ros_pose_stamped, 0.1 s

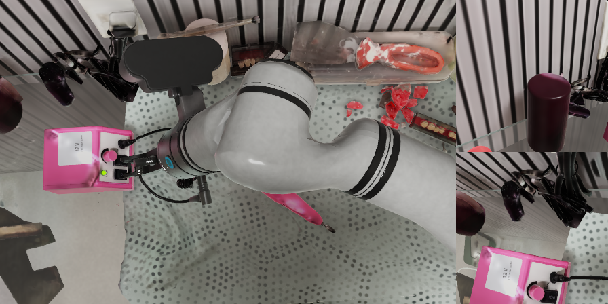R 260 139 75, 4 47 -88, 23 -87 -45, 0. L 241 409 97, 75 -34 -57, -40 -92 1, 66. Camera 149 -2 733, 20 5 -98, 1 -100 -5
right_pose: {position: {x: 0.2603, y: 0.1394, z: 0.0746}, orientation: {x: -0.965, y: -0.108, z: -0.046, w: 0.236}}
right_gripper: {position: 0.0000}
left_pose: {position: {x: 0.2406, y: 0.4086, z: 0.0968}, orientation: {x: 0.867, y: -0.178, z: 0.453, w: 0.101}}
left_gripper: {position: 0.0656}

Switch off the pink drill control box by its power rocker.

right_pose: {position: {x: 0.2599, y: 0.1480, z: 0.0700}, orientation: {x: -0.972, y: -0.073, z: -0.027, w: 0.221}}
